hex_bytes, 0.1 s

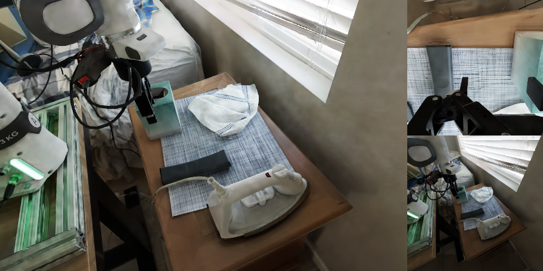R -186 382 447, 0 100 -2, -23 2 97, 72. Camera 542, -10 73 67, 99 13 0

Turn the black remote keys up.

81976F8697F77FD8072CF
